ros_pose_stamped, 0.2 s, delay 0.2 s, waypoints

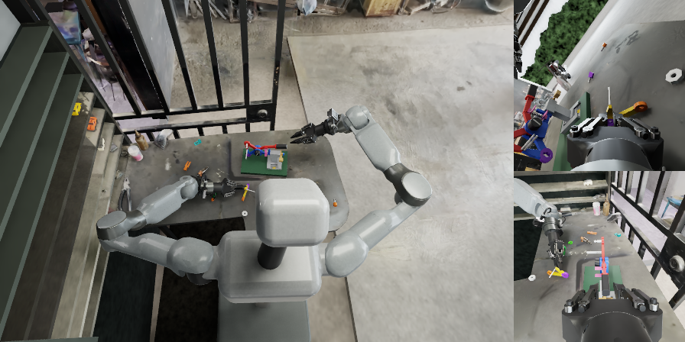R 571 -141 228, 9 78 -62, 99 -11 0, 28. L 422 86 41, 17 -90 -40, -65 20 -73, 13. Camera -184 39 1283, 49 -1 -87, -2 -100 0
right_pose: {position: {x: 0.5712, y: -0.1407, z: 0.2279}, orientation: {x: -0.670, y: -0.600, z: -0.327, w: 0.291}}
right_gripper: {position: 0.0284}
left_pose: {position: {x: 0.4217, y: 0.0862, z: 0.0411}, orientation: {x: 0.338, y: -0.766, z: 0.532, w: 0.123}}
left_gripper: {position: 0.0128}

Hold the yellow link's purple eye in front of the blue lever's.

right_pose: {position: {x: 0.5710, y: -0.1409, z: 0.2274}, orientation: {x: -0.670, y: -0.600, z: -0.327, w: 0.290}}
right_gripper: {position: 0.0291}
left_pose: {position: {x: 0.4216, y: 0.0864, z: 0.0381}, orientation: {x: 0.339, y: -0.766, z: 0.532, w: 0.123}}
left_gripper: {position: 0.0252}
